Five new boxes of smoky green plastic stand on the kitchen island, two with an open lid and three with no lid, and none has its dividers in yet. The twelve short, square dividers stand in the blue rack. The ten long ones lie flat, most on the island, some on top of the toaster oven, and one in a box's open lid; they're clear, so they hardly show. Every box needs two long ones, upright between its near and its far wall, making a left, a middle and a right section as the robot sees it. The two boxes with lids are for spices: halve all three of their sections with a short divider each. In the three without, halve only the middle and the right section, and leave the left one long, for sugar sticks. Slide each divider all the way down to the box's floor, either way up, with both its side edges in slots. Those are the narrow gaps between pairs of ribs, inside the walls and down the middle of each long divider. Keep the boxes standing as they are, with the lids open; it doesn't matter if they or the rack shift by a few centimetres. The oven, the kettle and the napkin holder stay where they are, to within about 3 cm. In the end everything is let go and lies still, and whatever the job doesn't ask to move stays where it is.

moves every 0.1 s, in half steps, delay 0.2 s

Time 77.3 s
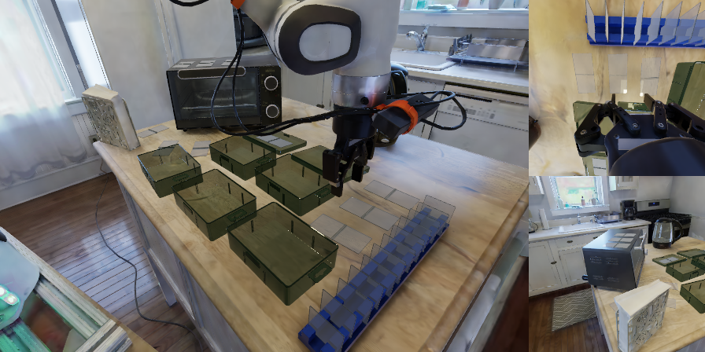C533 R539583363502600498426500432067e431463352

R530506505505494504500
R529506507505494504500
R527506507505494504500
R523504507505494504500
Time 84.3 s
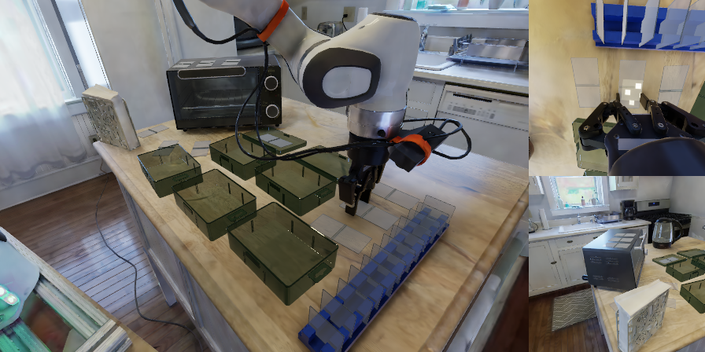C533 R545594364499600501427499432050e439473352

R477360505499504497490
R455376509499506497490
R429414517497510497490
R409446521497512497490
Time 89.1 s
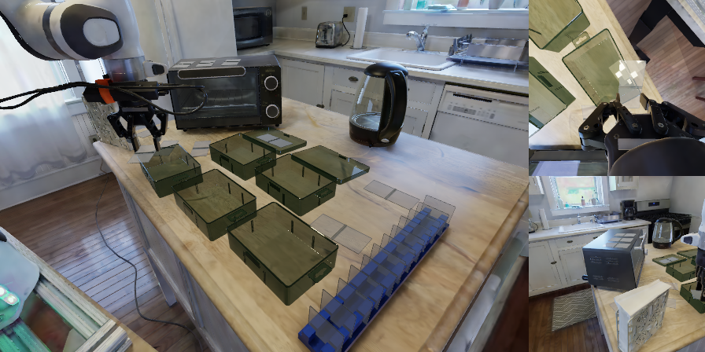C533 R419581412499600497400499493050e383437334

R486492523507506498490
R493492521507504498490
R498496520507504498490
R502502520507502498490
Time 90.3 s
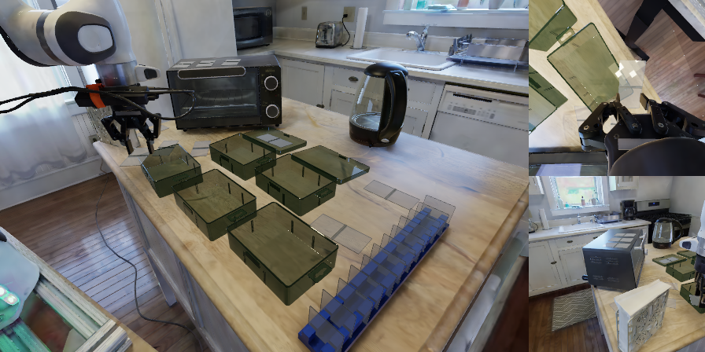C533 R415583413500600497400500495050e383437336

R505494516
R505496512
R504496508
R504498506
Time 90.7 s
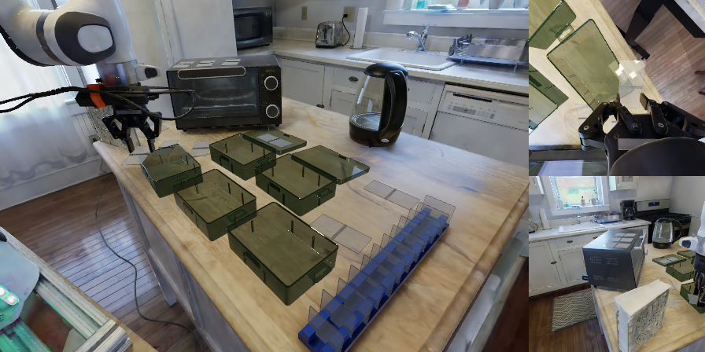C533 R415582414500600500400500496050e383437336

R505498504
R503500503
hold
hold
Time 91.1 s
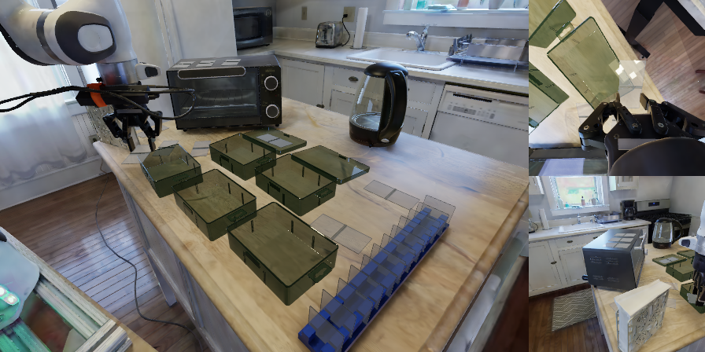C533 R416582415500600500400500497050e383437336

hold
hold
hold
hold
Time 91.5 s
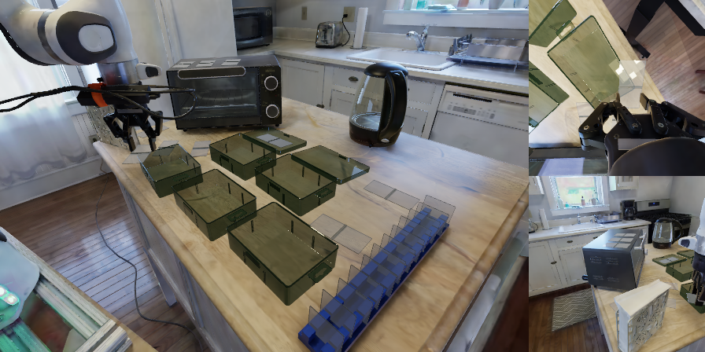C533 R416582415500600500400500496050e383437336

hold
hold
R501498498500500500516
R501498498500500500516
R501498498500500500516
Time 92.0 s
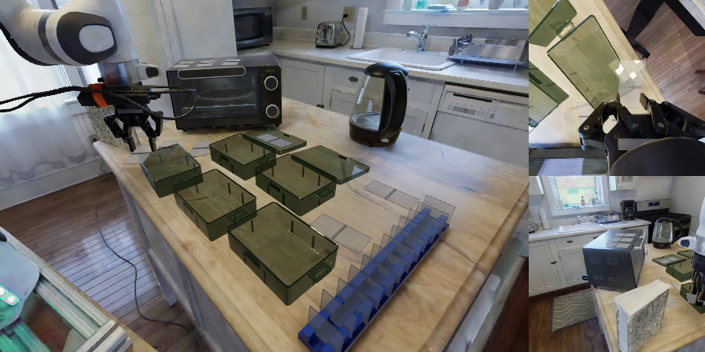C533 R416582415500600500400500496050e383437337

R500498500500500500514
R500498500500500500505
hold
hold
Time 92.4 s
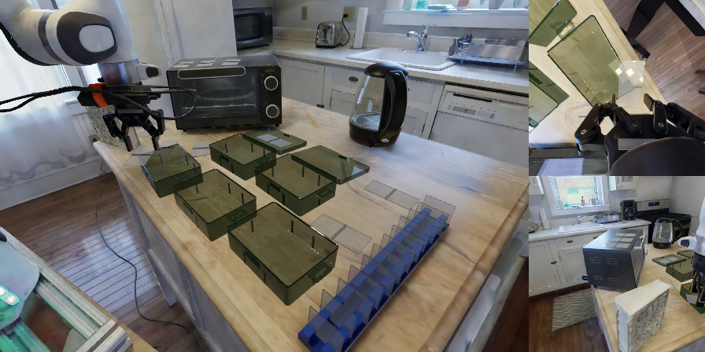C533 R416582415500600500400500496066e383437337

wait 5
R498498499500500494500
R498496499499502489500
R497496501500502485500
R495494503502504482500
R491490501504504476500
R489488501503504472500
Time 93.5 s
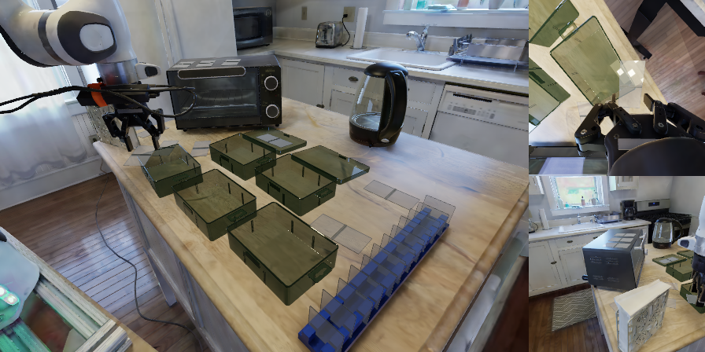C533 R416582415504600499400504496066e383437337

R486486498503502470500
R487486494506502468500
R486488491506502468505
R487488489506502468505
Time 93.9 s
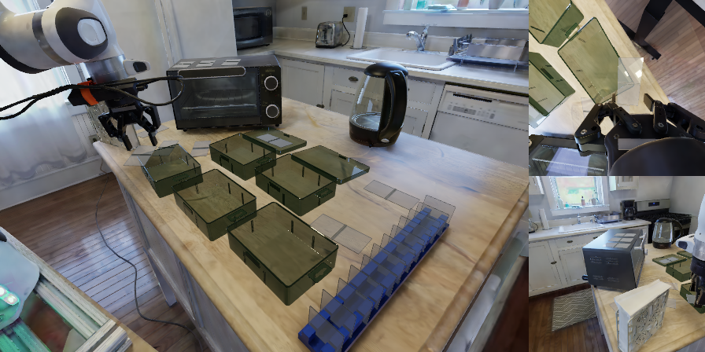C533 R415581417517599498402517495066e381437336

R485490489505502470500
R485490487505504470500
R488492486503504470500
R490494486504502468500
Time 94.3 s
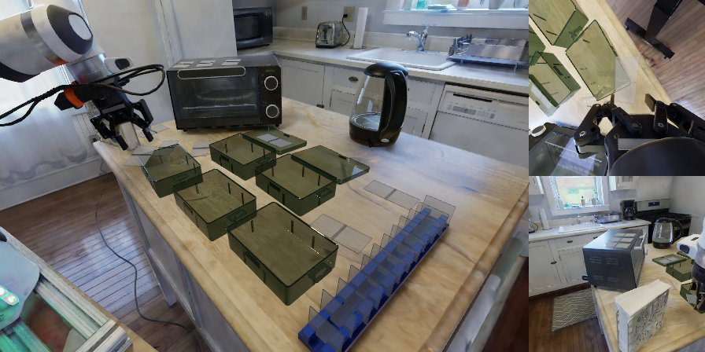C533 R412580417530595500405530495071e379437335

R492496487504502468495
R491496489506502468495
R492500491506502468493
R494502492505502470500
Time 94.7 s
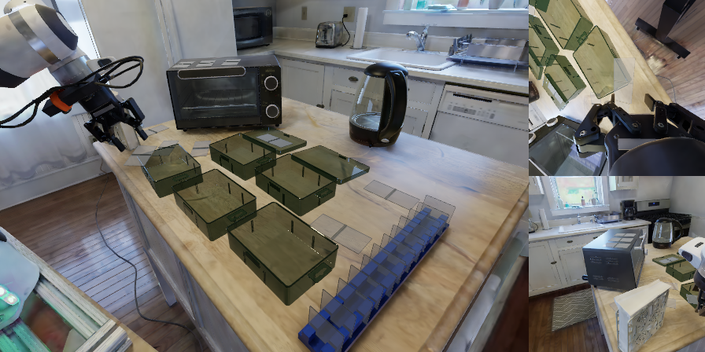C533 R411579416544590500410544496066e377437335

R494506494503500470492
R490510497503500470500
R491518501504500461489
R492522506504500455492
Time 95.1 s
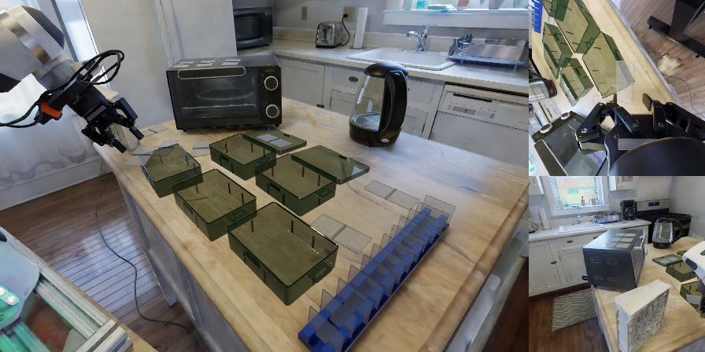C533 R411578415557582500418557497058e376437337

R496526511506498456486
R500530515506498462492
R505530516506498475489
R509528518505498485494
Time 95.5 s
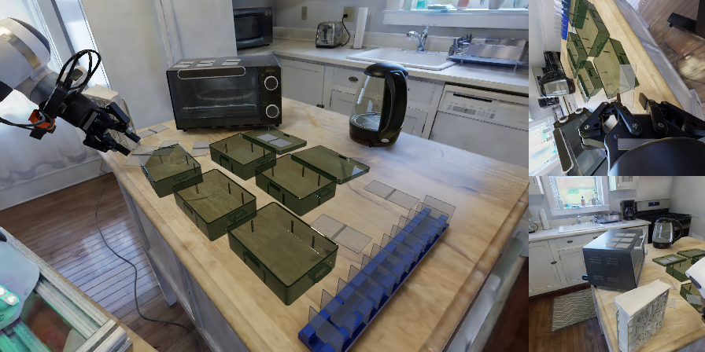C533 R411579413574567500433574497041e376439344

R509522518505498491500
R510518516506498494500
R511518512506498496500
R510516509505498497500
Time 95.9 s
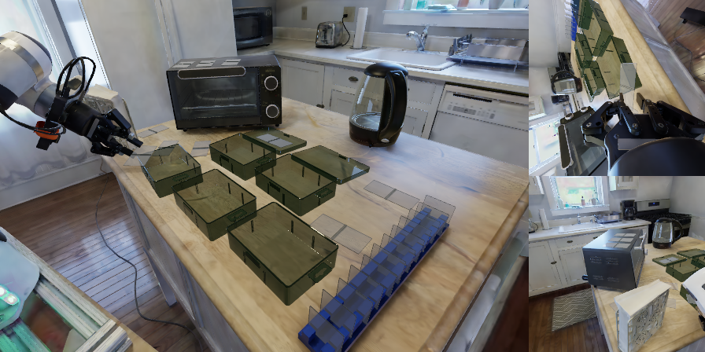C533 R413581414578562500438578497036e378441350

R506514508
R504514508
R501512509506498500500
R499512508506498500500
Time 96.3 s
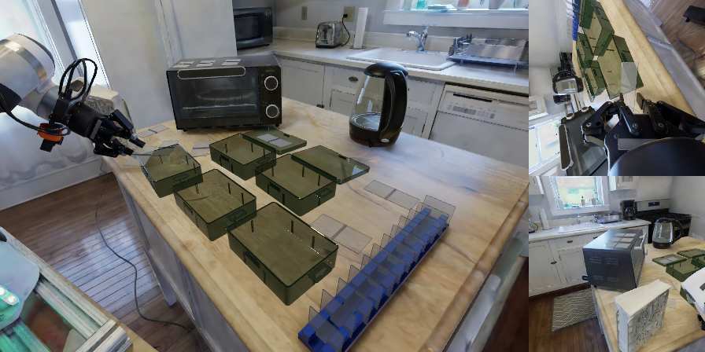C533 R414582415579561500439579497036e379441352

R499512508
R499512504
R499510504
R497506503
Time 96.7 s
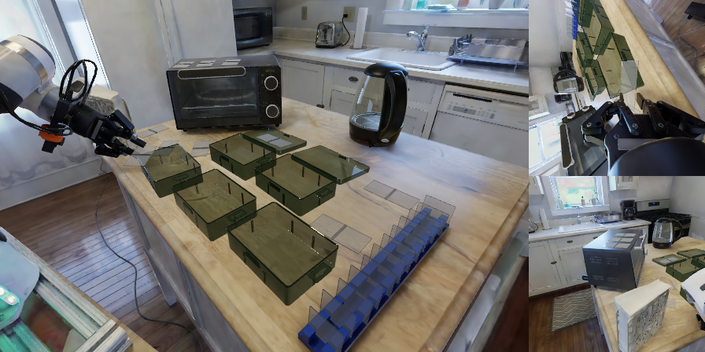C533 R415583415580561501439580498036e379441353

R495504503
R495502503
R495500503
R496500501
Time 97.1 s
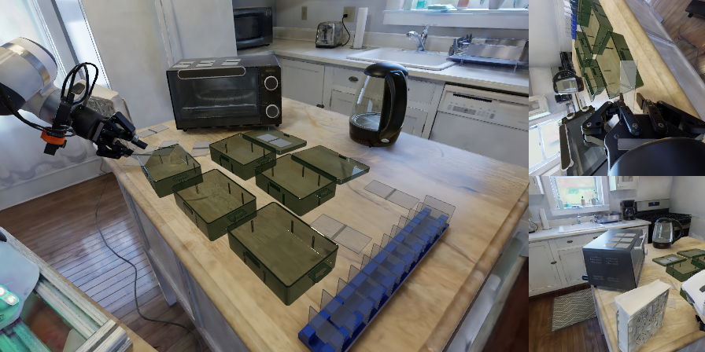C533 R415583415579561502439579499036e379442353

hold
hold
hold
hold
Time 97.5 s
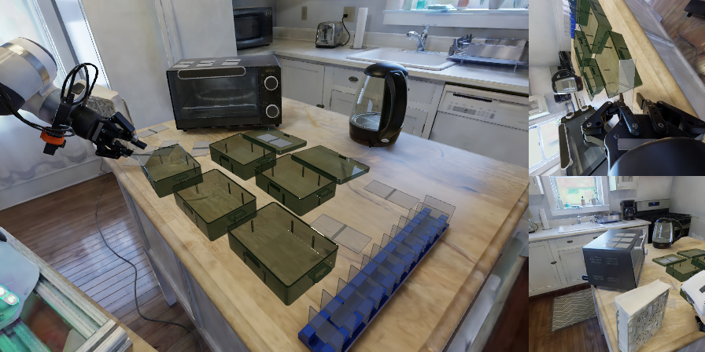C533 R414584416579561502439579499036e379442354

R501498498500500500469
R499496497500500500469
R499486497500500500468
R499476497500500500477
R501468496497500501485
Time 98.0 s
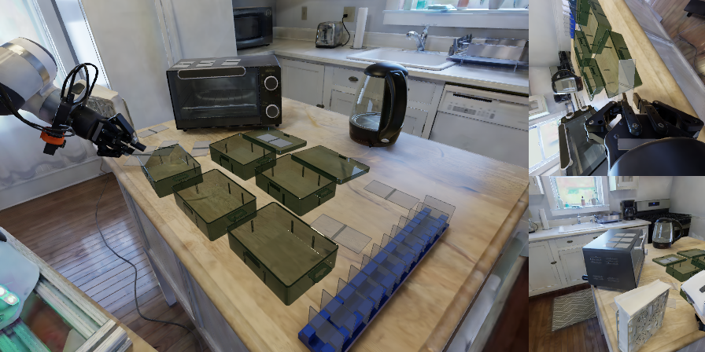C533 R414583416579561502439579499015e379441353

R503472490495500503489
R506478483494500504494
R505482478494500504500
R510476476494502504500
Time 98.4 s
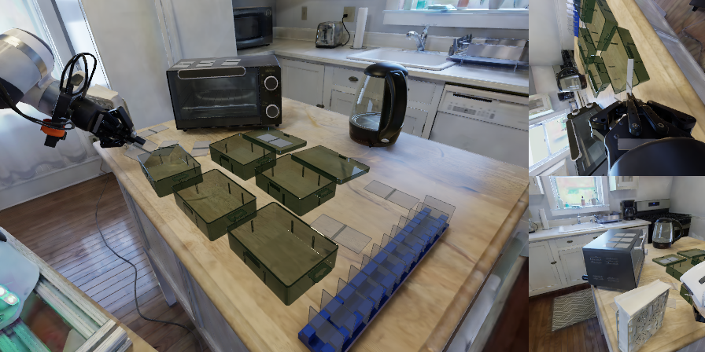C533 R416578418580560504440580500002e378440349

R512468475494504504500
R531464457494508511498
R549462440495514515498
R554466437497514516498
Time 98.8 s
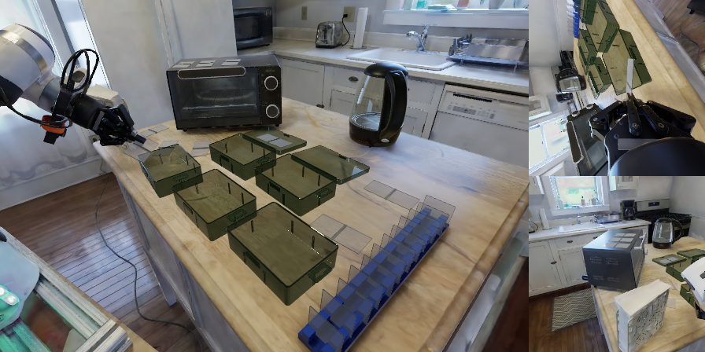C533 R417576417578562502438578500002e377439345

R561470429498516518498
R560478425498516520498
R564484420499518523498
R548486436498514518498
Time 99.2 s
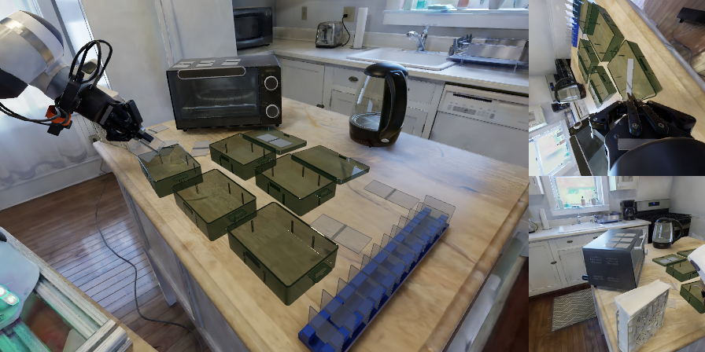C533 R428573408572569495431572506002e376437336

R548488436500514519498
R549490434501516521498
R557492428501518523498
R545492439500514519498
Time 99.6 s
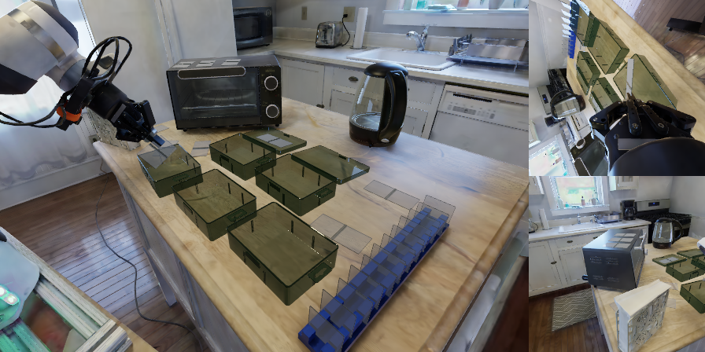C533 R436572400566574490427567512002e376436330

R545492439502514520498
R545494439504514520498
R554494431505516523498
R544494443504514520498
